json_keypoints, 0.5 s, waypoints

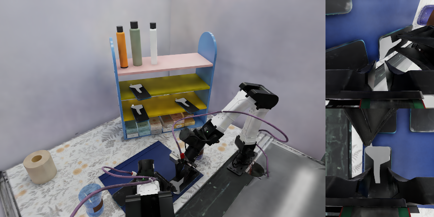R 140 13 29, 0 75 -66, 100 0 0, 38. L 119 90 30, 14 -66 -74, -1 -74 67, 21. Camera -201 457 750, 60 -59 -54, -70 -71 0
{"right": {"points": [139.7, -76.4, 109.2, 110.9, 13.3, 29.4, 169.3, 13.2, 29.6]}, "left": {"points": [103.0, 170.0, 118.6, 119.1, 75.0, 44.1, 119.5, 105.5, 16.7]}}

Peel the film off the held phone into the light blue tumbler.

{"right": {"points": [131.1, -86.8, 95.1, 100.2, -3.8, 9.0, 158.9, -5.0, 6.8]}, "left": {"points": [104.0, 163.2, 112.9, 122.8, 69.6, 37.5, 122.6, 99.5, 10.9]}}
